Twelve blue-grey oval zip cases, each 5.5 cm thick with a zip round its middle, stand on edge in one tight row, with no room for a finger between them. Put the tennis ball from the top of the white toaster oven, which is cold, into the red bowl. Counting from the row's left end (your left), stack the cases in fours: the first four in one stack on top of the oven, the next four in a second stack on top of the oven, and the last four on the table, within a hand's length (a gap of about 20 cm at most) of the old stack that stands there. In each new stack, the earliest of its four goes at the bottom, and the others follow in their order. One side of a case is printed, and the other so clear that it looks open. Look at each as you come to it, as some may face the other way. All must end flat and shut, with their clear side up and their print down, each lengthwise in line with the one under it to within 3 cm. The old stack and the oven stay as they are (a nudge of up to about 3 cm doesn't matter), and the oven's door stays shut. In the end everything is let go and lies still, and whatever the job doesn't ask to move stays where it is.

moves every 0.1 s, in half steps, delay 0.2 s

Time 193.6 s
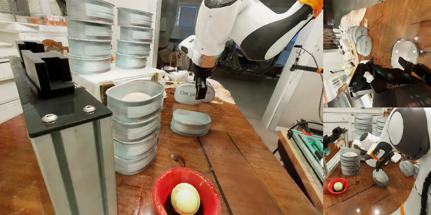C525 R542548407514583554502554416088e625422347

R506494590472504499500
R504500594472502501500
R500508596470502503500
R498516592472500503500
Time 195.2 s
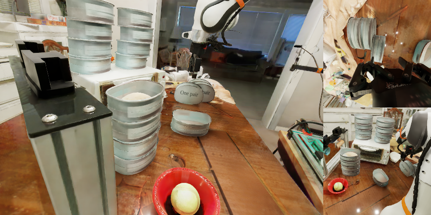C525 R546548456502599510496510401088e620432371

R495522516484498499500
R496520512484498499500
R496520510486498499500
R496520508486498499500
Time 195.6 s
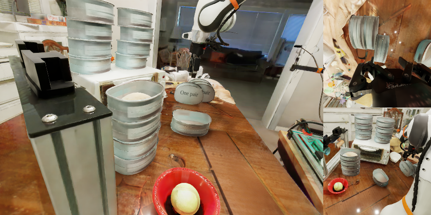C525 R546549461500600506496506400088e619434375

R496520506486498499500
R496518502486498497500
R496516496488498498500
R496514492488498498500
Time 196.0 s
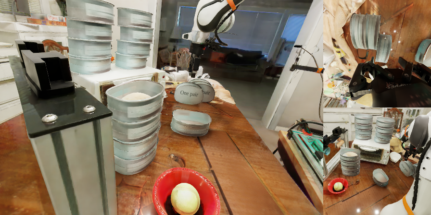C525 R546550463499600504496504400088e619436377

R496514490490498498500
R498514488490498498500
R498514488490500496500
R498514492492500498500
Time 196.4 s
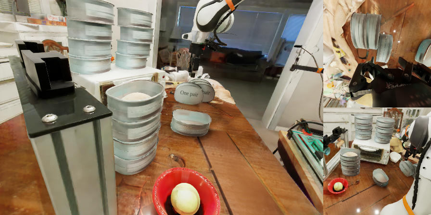C525 R546550463499600503497503400088e619437378

R498510498
R498506500
hold
hold
